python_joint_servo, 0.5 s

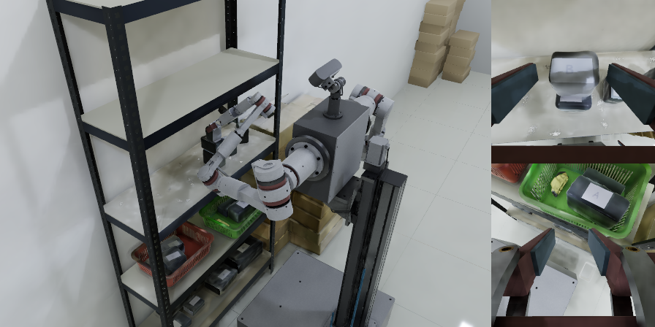R joints 103 -61 -127 -116 21 76 20, 345 -189 -211, 48 23 -84, 43 -90 0, 42. L joints 18 106 -29 -98 -19 120 -69, 538 10 207, 73 -5 -68, -7 -100 0, 78. Camera -543 1270 1145, 48 -67 -56, -81 -59 0
right.servo_j([1.799, -1.067, -2.222, -2.025, 0.367, 1.320, 0.351])
right.gripper.move(0.042)
left.servo_j([0.309, 1.852, -0.514, -1.710, -0.325, 2.098, -1.197])
left.gripper.move(0.078)

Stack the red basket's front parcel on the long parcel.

right.servo_j([1.799, -1.076, -2.226, -2.025, 0.357, 1.324, 0.354])
right.gripper.move(0.043)
left.servo_j([0.298, 1.926, -0.468, -1.891, -0.380, 2.315, -1.351])
